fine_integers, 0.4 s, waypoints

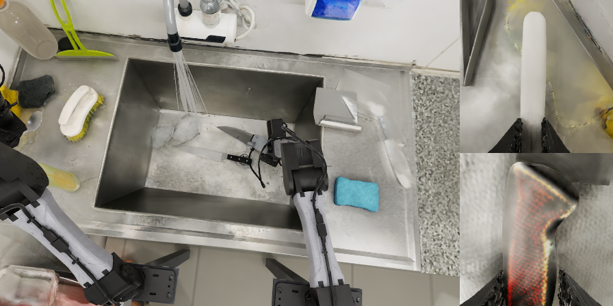R 453 -128 16, 16 2 -99, 93 -34 14, 36. L 297 565 451, -36 22 -91, 57 82 -2, 14. Camera 142 0 1153, 25 3 -97, 11 -99 0
45319,-12838,1612,25078,17568,2210,3605,29726,56527,45075,-8230,-25915,-1474,1412

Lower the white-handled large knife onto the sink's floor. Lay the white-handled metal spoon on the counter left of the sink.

44826,-12825,687,25127,17751,2216,0,28817,56037,40247,-7936,-26087,-944,0
